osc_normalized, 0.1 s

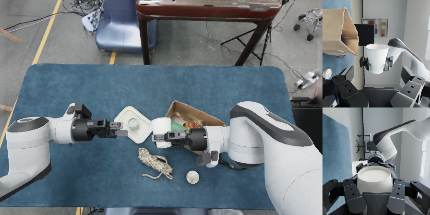R 385 -35 274, -4 100 1, 3 -1 100, 45. L 419 79 272, 4 -100 0, 0 0 100, 85. Camera 252 -42 870, 39 -1 -92, 2 -100 1

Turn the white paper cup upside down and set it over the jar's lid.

[-0.041, -0.026, -0.022, 0.007, 0.093, -0.027, -0.06, 0.000, 0.016, 0.001, 0.000, 0.000, 0.000, -1.00]
